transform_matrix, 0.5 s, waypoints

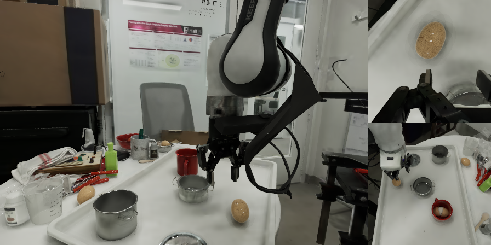R 451 5 95, -3 1 -100, 74 67 -1, 62. Camera 350 485 331, 39 -90 -18, -92 -40 1
matrix: -0.674 0.738 -0.031 0.451 0.738 0.675 0.013 0.005 0.030 -0.014 -0.999 0.095; gripper: 0.062

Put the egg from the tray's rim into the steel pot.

matrix: -0.412 0.911 0.003 0.402 0.911 0.412 0.003 0.010 0.001 0.004 -1.000 0.097
